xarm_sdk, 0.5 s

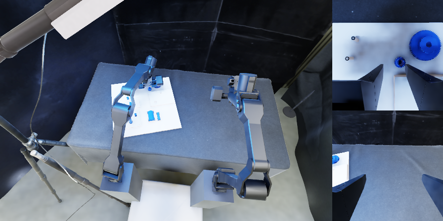R 357 -246 285, 77 2 -64, 1 -100 -2, 86. L 530 169 57, 35 9 -93, 26 -97 0, 33. Camera -168 7 952, 51 3 -86, 8 -100 2
right.set_servo_cartesian([357.3, -246.0, 285.5, -178.3, -50.0, -0.9])
right.set_gripper_position(850)
left.set_servo_cartesian([530.1, 169.0, 57.3, 179.9, -21.0, 15.1])
left.set_gripper_position(329)

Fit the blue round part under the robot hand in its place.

right.set_servo_cartesian([357.3, -246.0, 285.5, -178.4, -50.0, -0.8])
left.set_servo_cartesian([540.0, 157.7, 49.4, 180.4, -23.6, 14.8])
left.set_gripper_position(325)
